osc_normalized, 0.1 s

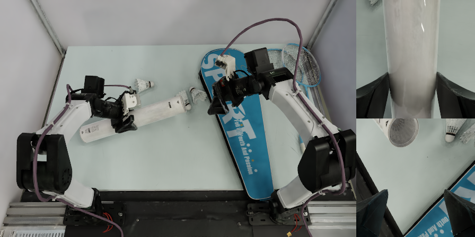R 315 -106 198, 23 74 -63, 76 -54 -35, 85. L 314 185 106, 22 -74 -64, -97 -21 -10, 63. Camera -183 3 947, 51 2 -86, 0 -100 -2

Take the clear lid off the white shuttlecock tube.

[-0.014, 0.032, -0.005, 0.054, -0.081, 0.061, -0.96, 0.020, 0.059, -0.001, 0.016, -0.050, -0.071, -0.11]
